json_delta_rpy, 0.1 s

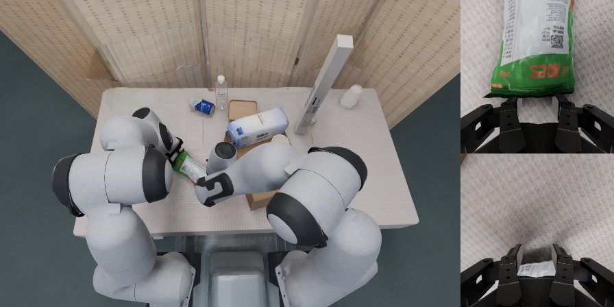R 361 96 29, -1 21 -98, -83 54 13, 40. L 477 273 21, -11 -16 -98, -83 56 0, 40. Camera 45 13 1062, 40 0 -92, -1 -100 -1

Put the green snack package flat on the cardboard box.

{"right": {"position": {"x": -0.3, "y": 0.0, "z": 9.2}}, "left": {"position": {"x": 0.1, "y": -0.1, "z": 9.3}}}
